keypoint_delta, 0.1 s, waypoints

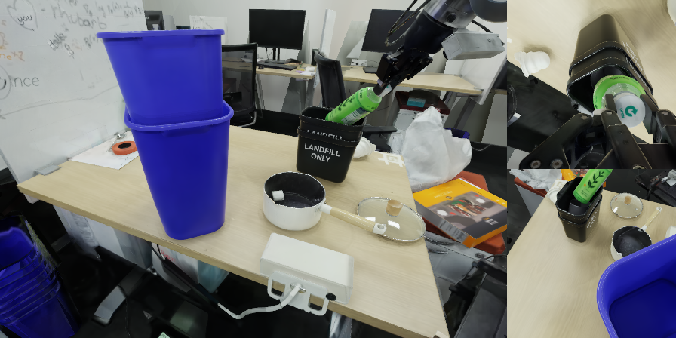R 319 141 606, -19 89 42, -91 -1 -40, 30. Camera 465, 1 53 85, 100 -2 0

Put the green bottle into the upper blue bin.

R498418486476500489530500513
